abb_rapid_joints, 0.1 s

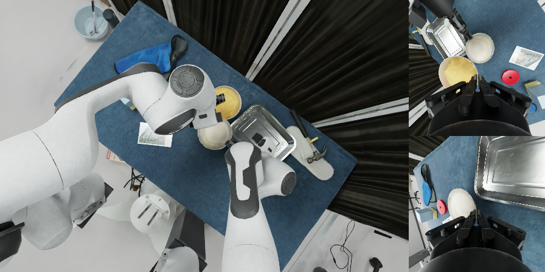R joints -14 18 23 -134 48 147 -77, 506 -97 82, 2 52 -85, -3 -85 -52, 4. L joints -12 5 -7 -124 -4 138 70, 551 57 228, 12 -11 -99, -76 63 -16, 4. Camera 422 -15 1035, 5 2 -100, 62 -78 2
T_ROB_R: MoveAbsJ [-14.2,18.4,23.4,-133.6,47.9,147.2,-76.5], vmax, fine, tool0;
T_ROB_R: g_MoveTo 4.4;
T_ROB_L: MoveAbsJ [-11.6,5.3,-7.3,-124.1,-4.4,137.6,69.6], vmax, fine, tool0;
T_ROB_L: g_MoveTo 4.3;

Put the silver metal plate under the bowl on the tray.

T_ROB_R: MoveAbsJ [-17.4,22.9,19.2,-127.0,46.8,145.8,-74.3], vmax, fine, tool0;
T_ROB_R: g_MoveTo 0.3;
T_ROB_L: g_MoveTo 0.5;
